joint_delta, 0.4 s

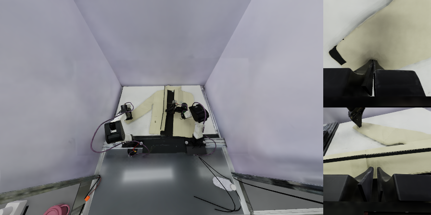R joints 18 115 38 73 -63 4, 324 -38 96, 15 99 -3, 98 -15 -14, 7. L joints 12 81 37 -19 -1 1, 269 368 26, 43 11 -89, 21 -98 -2, 0. Camera -153 16 959, 51 0 -86, -1 -100 -1

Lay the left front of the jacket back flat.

R488516497528499515493 L498509495481508499500
